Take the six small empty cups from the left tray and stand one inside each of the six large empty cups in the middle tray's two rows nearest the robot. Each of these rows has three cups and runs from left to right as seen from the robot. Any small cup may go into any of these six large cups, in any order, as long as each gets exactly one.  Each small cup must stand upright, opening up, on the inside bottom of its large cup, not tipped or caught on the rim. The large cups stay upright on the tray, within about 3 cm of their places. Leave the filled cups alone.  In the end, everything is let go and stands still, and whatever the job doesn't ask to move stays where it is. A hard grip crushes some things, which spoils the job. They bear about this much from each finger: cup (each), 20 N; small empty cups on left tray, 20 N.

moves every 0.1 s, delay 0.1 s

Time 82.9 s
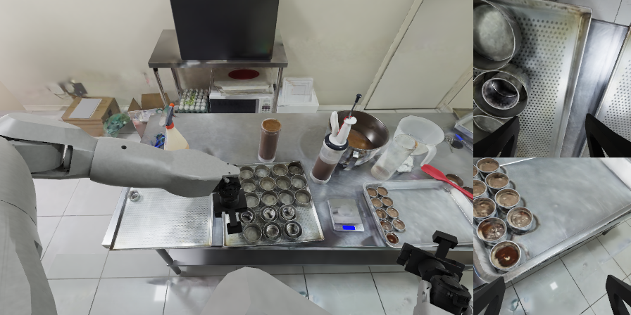C551 R643686308547563562585485450089e558654183 L494691343500600501401500483058e396588324 E531551

L434498516
L423499520
L425499521
L428498520
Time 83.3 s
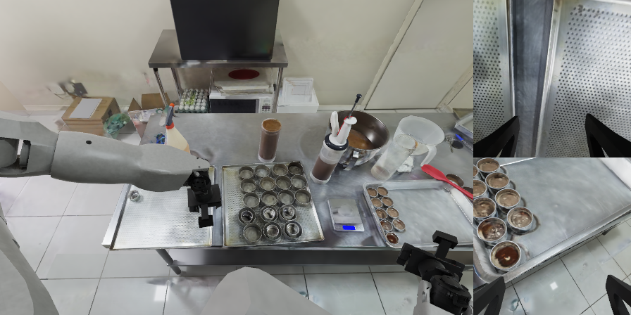C551 R643686307547563562585485450089e558654183 L470691349501600500401501484058e384577317 E531551

L429498519
L428498519
L427498519
L428498519
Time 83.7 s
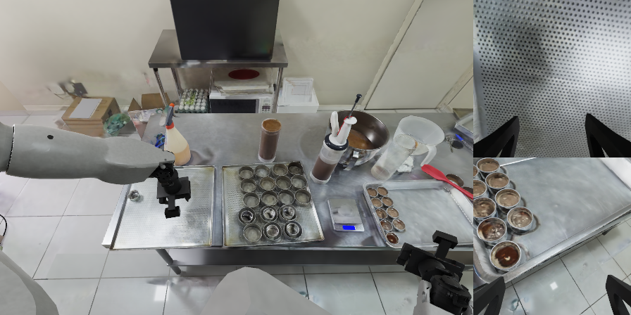C551 R643686307547563562585485450089e558654183 L444691357502600500401502484058e374567310 E531551

L428498519
L429498518
L435498516
L442499514
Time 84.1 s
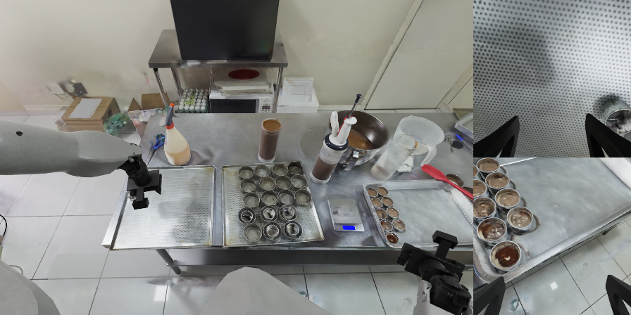C551 R643686307547563562585485450089e558654183 L418691364501600500401501483058e369560305 E531551

L456501511
L466503509
L478506505
L486507503
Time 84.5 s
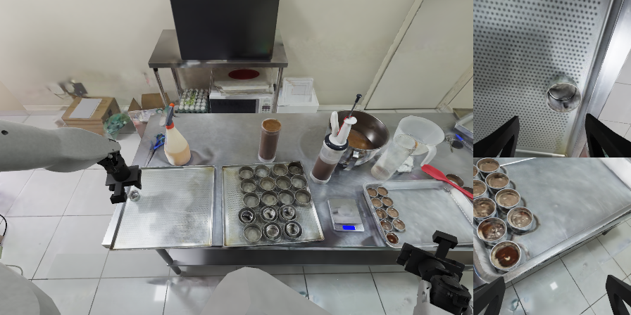C551 R643686307547563562585485450089e558654183 L402692369500600501402500482058e368558303 E531551

L494508501
L499508500
L501504500
hold
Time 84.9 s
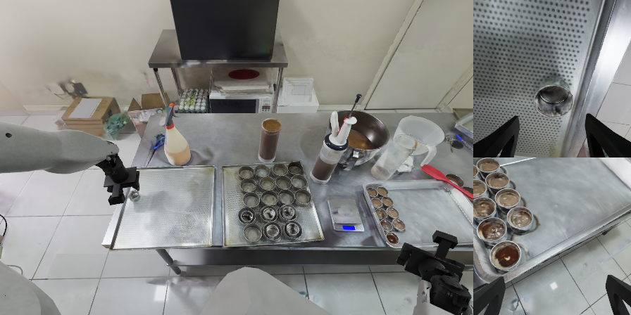C551 R643686307547563562585485450089e558654183 L402695368500600500402500483058e368559304 E531551

L498499501
L498499501
hold
hold
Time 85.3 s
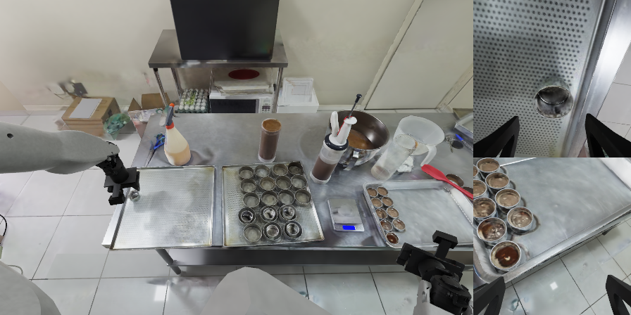C551 R643686307547563562585485450089e558654183 L402696368500600500402500483058e369560304 E531551

hold
L499506500
L498513499
L499518498
L502519498
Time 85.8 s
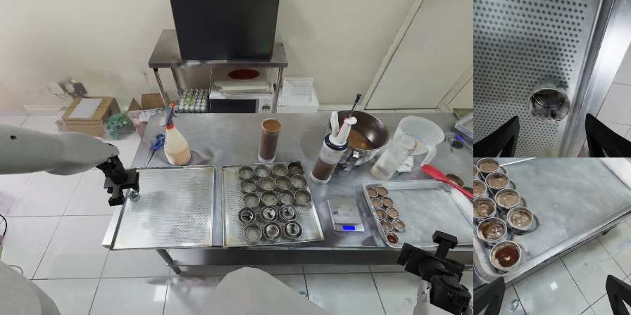C551 R643686307547563562585485450089e558654183 L400700368500600500402500483058e369561305 E531551

L503512500500501500495
L502506501500501500495
L501501500500500500495
L500499501500499500495
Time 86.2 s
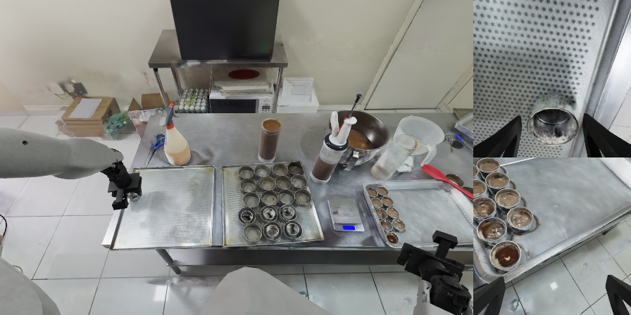C551 R643686307547563562585485450089e558654183 L402703368500600500401500484053e371564306 E531551

L500499500500500500495
L500499500500500500495
L499499500500500500495
L499499500500500500495
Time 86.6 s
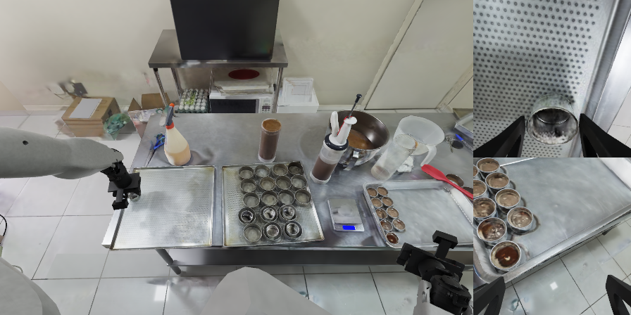C551 R643686307547563562585485450089e558654183 L401703368500600500401500484045e371564306 E531551

L500499500500500500495
L500499500500500500495
L500499500500500500495
L500499500500500500495
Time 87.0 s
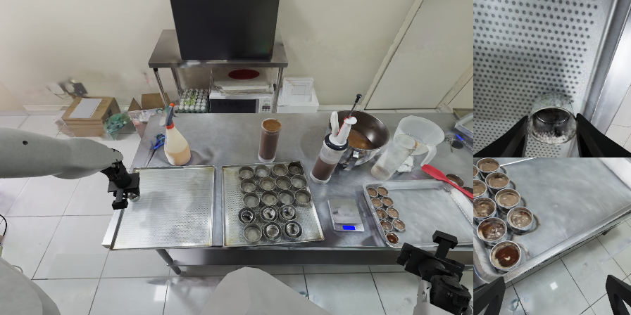C551 R643686307547563562585485450089e558654183 L401703368500600500401500484041e371564306 E531551

L500498500500500500495
L500494500500500500508
L500490500
L500482501
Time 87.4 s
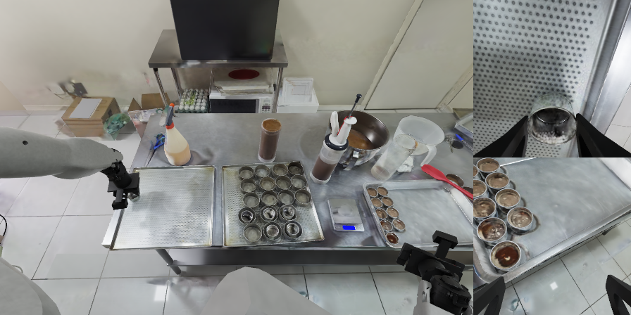C551 R643686307547563562585485450089e558654183 L400703368500600500401500483041e370563306 E531551

L499476501
L506473500
L513472501
L528477495
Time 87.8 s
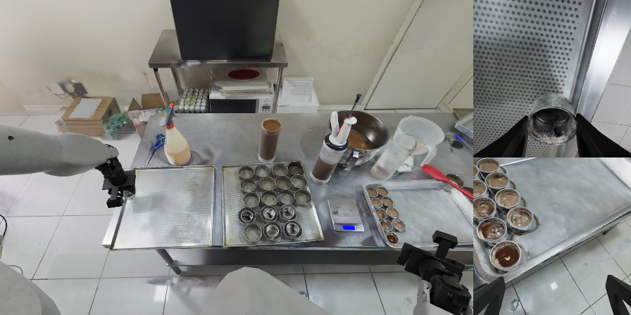C551 R643686307547563562585485450089e558654183 L401695366499600499401498483041e368559304 E531551

L539482491
L554488486
L565492483
L571495481
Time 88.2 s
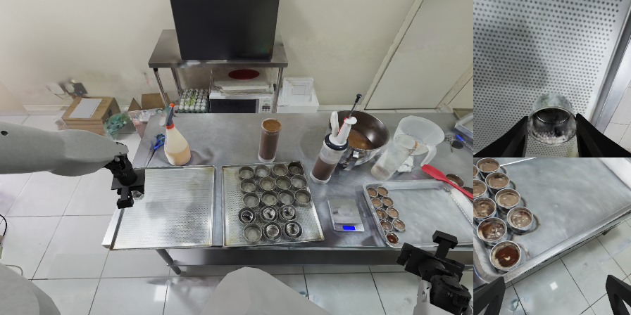C551 R643686307547563562585485450089e558654183 L417690361497600500402497482041e369559304 E531551

L573497481
L571498482
L570498482
L570497481
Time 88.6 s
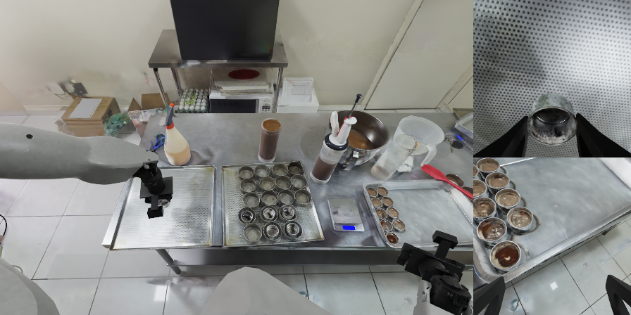C551 R643686307547563562585485450089e558654183 L442690352497600500402497482041e374566309 E531551

L571497481
L571497481
L571497481
L572497480
